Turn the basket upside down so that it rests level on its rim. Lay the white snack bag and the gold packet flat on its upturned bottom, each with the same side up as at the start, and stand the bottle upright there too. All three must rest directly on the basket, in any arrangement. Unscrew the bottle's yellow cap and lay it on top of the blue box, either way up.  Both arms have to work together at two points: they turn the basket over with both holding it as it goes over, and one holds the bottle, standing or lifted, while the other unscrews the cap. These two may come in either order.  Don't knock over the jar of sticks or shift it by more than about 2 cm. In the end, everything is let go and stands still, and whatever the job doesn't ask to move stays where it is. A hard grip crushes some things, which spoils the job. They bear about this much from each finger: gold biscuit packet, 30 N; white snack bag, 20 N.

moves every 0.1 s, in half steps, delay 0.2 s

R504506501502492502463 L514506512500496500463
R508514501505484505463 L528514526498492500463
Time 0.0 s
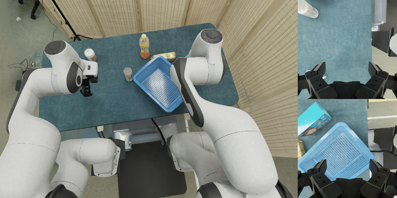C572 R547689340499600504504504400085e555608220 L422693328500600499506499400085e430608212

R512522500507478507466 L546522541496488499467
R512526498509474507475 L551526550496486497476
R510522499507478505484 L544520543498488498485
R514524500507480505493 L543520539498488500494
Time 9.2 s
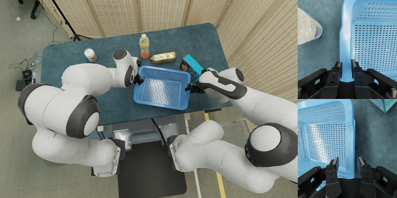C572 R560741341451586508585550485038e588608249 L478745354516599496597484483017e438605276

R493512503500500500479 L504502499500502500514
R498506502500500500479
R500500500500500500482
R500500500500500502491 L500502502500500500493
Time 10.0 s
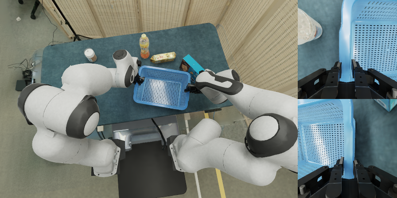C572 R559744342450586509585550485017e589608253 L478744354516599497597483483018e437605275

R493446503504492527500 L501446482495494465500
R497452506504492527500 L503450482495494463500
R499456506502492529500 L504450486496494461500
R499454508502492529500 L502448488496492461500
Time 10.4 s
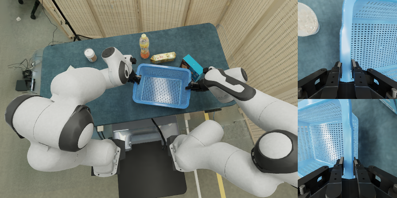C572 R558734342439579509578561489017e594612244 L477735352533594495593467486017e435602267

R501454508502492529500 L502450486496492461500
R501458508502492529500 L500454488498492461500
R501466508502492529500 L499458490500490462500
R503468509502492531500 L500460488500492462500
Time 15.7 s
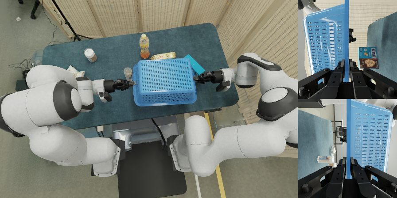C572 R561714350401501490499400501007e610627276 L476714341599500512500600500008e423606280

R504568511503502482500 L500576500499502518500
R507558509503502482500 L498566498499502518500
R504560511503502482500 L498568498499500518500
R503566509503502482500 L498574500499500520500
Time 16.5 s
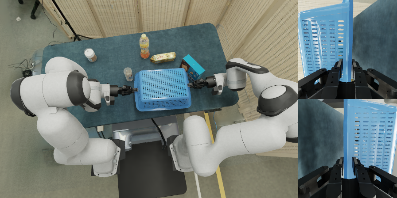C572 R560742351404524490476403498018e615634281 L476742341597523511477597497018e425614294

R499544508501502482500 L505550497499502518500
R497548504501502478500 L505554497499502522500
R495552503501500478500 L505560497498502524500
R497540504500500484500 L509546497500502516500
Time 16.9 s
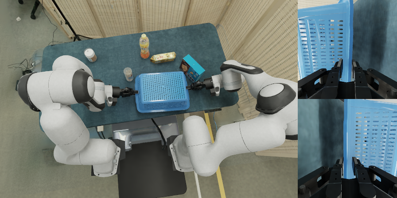C572 R561754351408539491462408496018e615635283 L476754341592537511463593496018e427616297

R495524503 L509532497501502506500
R493520505 L509524497
R493508505 L507512497
R497500504 L507504497
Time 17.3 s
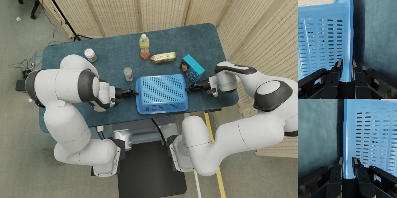C572 R561762351413549491452413495018e614635285 L475762341588547511453588495018e430618299

R500500500500500500500 L500500500500500500500
hold
hold
hold
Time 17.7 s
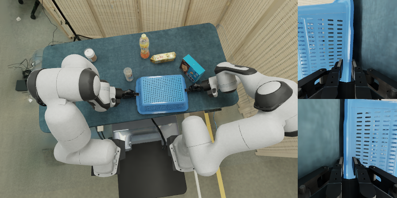C572 R562763351413548491452413495018e614636286 L476763341588547511453588494018e430619301

hold
R504496501 L499500496502504498500
R506492501497504504500 L494500497502506498500
R514492502 L488500498
R521494507 L482502501
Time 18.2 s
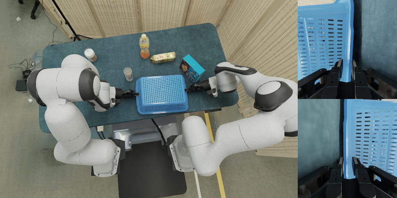C572 R562763350413548490452412495018e614636285 L476763341588547510454588496018e430619301

R528498512 L474502498
R529496510 L470502498
R533494509 L468498497
R535490509 L468494495
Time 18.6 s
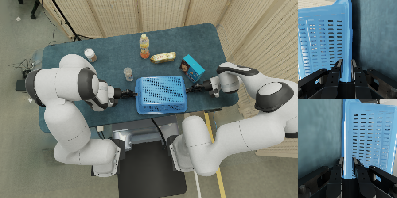C572 R564762350412547491453412496018e615636284 L473763341588546509454589496018e429619301

R527476508 L474480496
R519464507500500498500 L480468497
R504438501507492493500 L467460503505512507500
R495422495512484488500 L450462509510522512500
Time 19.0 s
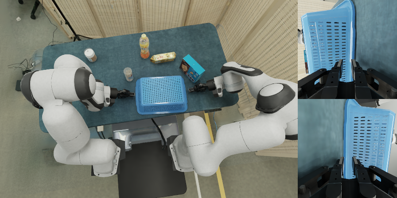C572 R569760350412547491453412495018e615635283 L468760341588546509454589496018e427617299

R481422491512482486500 L432474520512524514500
R477430491512484486500 L434484521512522512500
R473438492512488488500 L439494517511522510500
R474436498514486488540 L439494519511522510540
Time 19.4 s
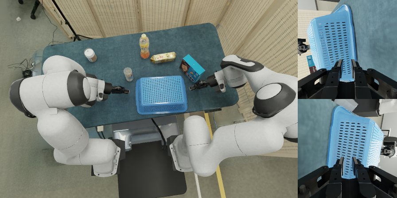C572 R566746349418555484448417482018e605623279 L459753344585552501448585510018e425613292

R471432506514484488540 L436494521510522512540
R472436512512486490540 L439498519510520512540
R476442527512486488537 L440496519511522510540
R481446546514486488529 L437496519513522510540
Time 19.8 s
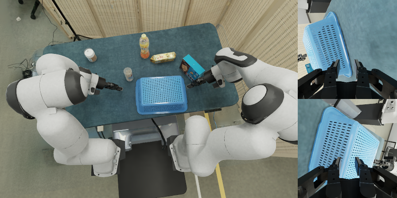C572 R560734347426564479444424468033e590611276 L447751348581559493445579526034e423613292

R480450554514486490520 L439496519511520510538
R485460558512486490512 L441494517511520510529
R488472565512484490500 L441496517510524512521
R489476571512484490500 L438496521510522512512
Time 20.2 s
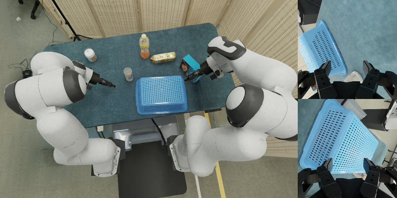C572 R555724355435572476442433454064e579606276 L436749353575565487444572541068e421613293

R485484573512486490500 L439494519510520512500
R487492573514484488500 L439494517511522510500
R483494570512486488500 L441494515510522512500
R480498570512486488500 L443492518510522512500
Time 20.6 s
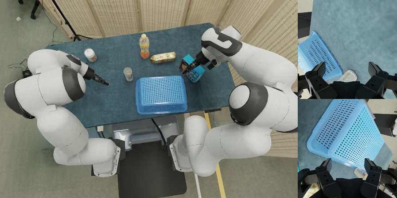C572 R552721367445579475444442441066e583609280 L424747357566572481446563556085e420614294

R480504570512484488500 L439492517512522512500
R474506567512486490500 L441492517511520510500
R472508565512486490500 L441494517511520510500
R476510565512484488500 L441496517510522512500
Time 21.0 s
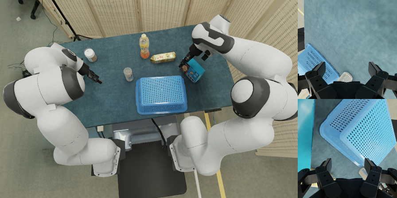C572 R547722380455586476448453429066e586614288 L414745361557579478452554569085e419615294

R471510562510484487500 L443494518510520512500
R467512562512486490500 L441492517510520512500
R469514562514484488500 L439494517512522512500
R469516558512486490500 L441496517510522512500
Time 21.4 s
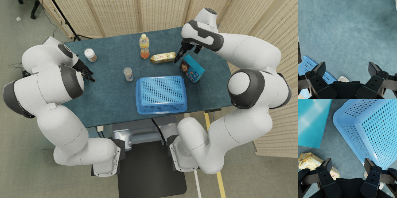C572 R540725391466592478454464419066e586619298 L403743365548585477459545580085e418615295

R463518557512486488500 L441496517510522512500
R467518560514484488500 L434496521512524512500
R470516552512486488500 L443494518510520512500
R469516548512484488500 L441494515510520512500
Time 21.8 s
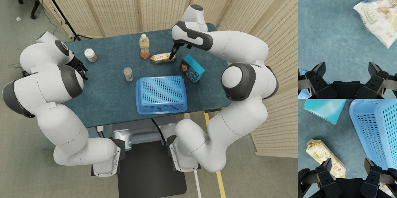C572 R533730402477596484463476410066e583624307 L392741370537590478470534589085e417616296

R475516549514482486500 L432496522514526514500
R478512537512488490500 L443498518511520510500
R481514532512486488500 L448498512511520510500
R491512531514482486500 L449500515512524512500
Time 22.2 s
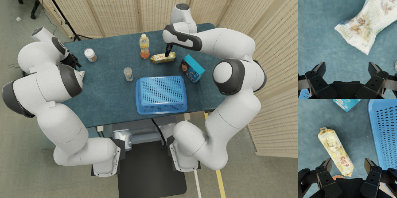C572 R526734410488599490474487404066e578628314 L381739374526595482483523596085e417616296

R490510525512486490500 L454500513510518512500
R494508515507492495500 L463500507509518509500
R506504511507496495500 L464500509510520512500
R503504509507496495500 L466500509510518512500
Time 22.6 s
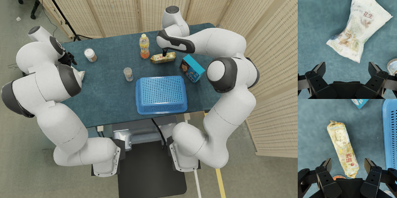C572 R523738413497600497486496401066e574630317 L373738377517598486496515599085e416616296

R497502506 L478502499505512507500
R501496506 L480504501507512507500
R505492509 L480506501509516509500
R503492507 L480506501509516509500
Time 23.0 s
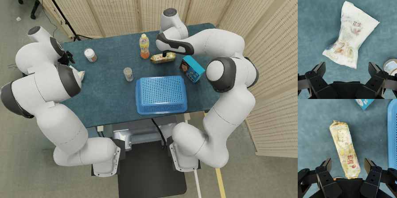C572 R523740414500600500489500401066e574630317 L368738379510599491506509599085e416616296

R501492506 L482506499507514507500
R501492506 L486510500509514507500
R501494504 L488514498509516509500
L495512495505510507500
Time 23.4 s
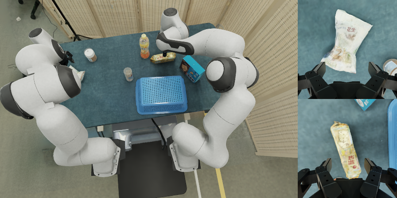C572 R523739414500600500489500401066e574630317 L365739380504600496517503599085e416615295

L494504497
L494498497
L492498497
L493500495
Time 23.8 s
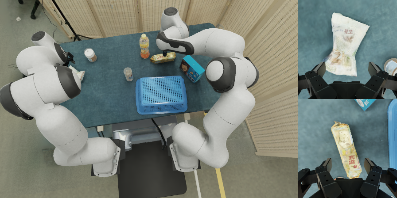C572 R523739415500600500488500401066e573630317 L365741380500600499522501598085e416615294

L494500497
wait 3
R500508500500492500500 L498508498500508500500
R498514500500484500500 L499514496500514500500
R498528498500474500500 L495530493500522500500
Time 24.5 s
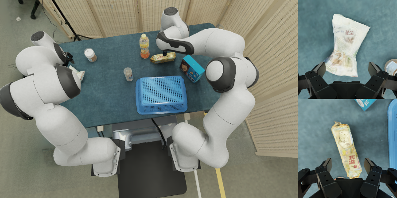C572 R524739415500600500489500401066e574630317 L364741380500600499523501597085e416615294

R498538500500468500500 L493538495502530500500
R498548500502472502500 L495550495502528500500
R498552502502476502500 L498556498502522498500
R500554502502488502500 L500558500500512498500
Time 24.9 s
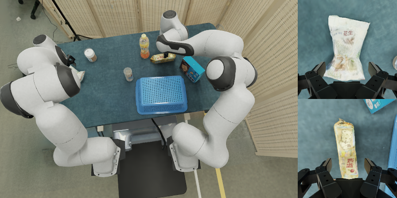C572 R523745414500600499508499400066e575633319 L363747378500600499540501592085e415617296

R500552502 L497556504
R497548504 L497548506
R497544504 L501546504
R497536504 L502538502
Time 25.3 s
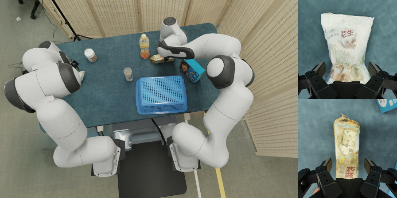C572 R523756414499600500516500401066e577639322 L363758378500600498547501588085e412622301

R499528504 L499530504
R500514502500500500474 L499514504
R498506502500500500474 L499504504
R498500502502500500477 L500502502502500500490
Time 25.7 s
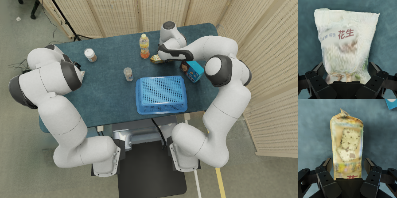C572 R523762414499600500516500401064e577643325 L363765378500600498547501588085e411625305

R498500502502500500486 L500502502502500500490
R498500502500500500494 L500502500502500500494
R500502500 L500504500
R500490498 L502492498
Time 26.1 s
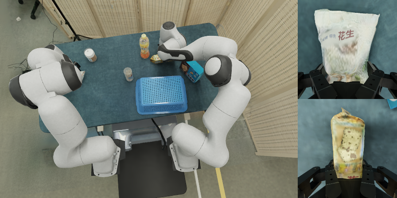C572 R523762414499600500516500401040e577643325 L363765378500600499547501588075e411625305

R501480496 L504480499
R501456494 L507456497
R503440490 L509438497
R504430488 L509428495
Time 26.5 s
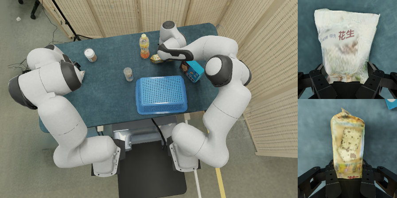C572 R523760414499600500516500401039e577642324 L364763378500600500547500588075e412624304

R504430486 L511430494
R502446488 L507448495
R501462490 L505462495
R499486494 L501484496
